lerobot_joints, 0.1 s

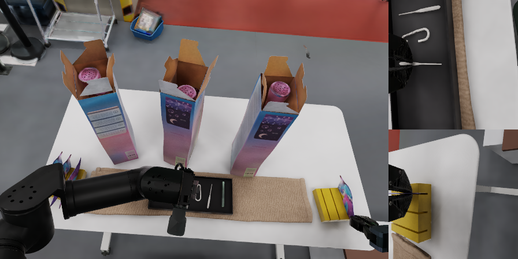R joints 98 -79 -58 -96 99 -10 -7, 340 -582 53, 57 4 -82, -7 100 0, 1. L joints -68 21 -95 -89 -52 -21 -66, 444 -18 30, 31 -6 -95, 17 99 0, 5. Camera 156 2 937, 50 -5 -86, -1 -100 5
{"right_j1.pos": 97.6, "right_j2.pos": -79.1, "right_j3.pos": -57.6, "right_j4.pos": -95.5, "right_j5.pos": 98.9, "right_j6.pos": -9.5, "right_j7.pos": -6.9, "right_grip.pos": 1, "left_j1.pos": -68.4, "left_j2.pos": 21.2, "left_j3.pos": -95.3, "left_j4.pos": -88.8, "left_j5.pos": -51.9, "left_j6.pos": -20.6, "left_j7.pos": -66.4, "left_grip.pos": 5}

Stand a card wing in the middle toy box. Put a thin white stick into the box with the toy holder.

{"right_j1.pos": 97.3, "right_j2.pos": -78.0, "right_j3.pos": -59.0, "right_j4.pos": -96.4, "right_j5.pos": 99.4, "right_j6.pos": -11.4, "right_j7.pos": -7.0, "right_grip.pos": 0, "left_j1.pos": -68.7, "left_j2.pos": 21.4, "left_j3.pos": -95.2, "left_j4.pos": -89.5, "left_j5.pos": -51.5, "left_j6.pos": -20.7, "left_j7.pos": -66.8, "left_grip.pos": 0}
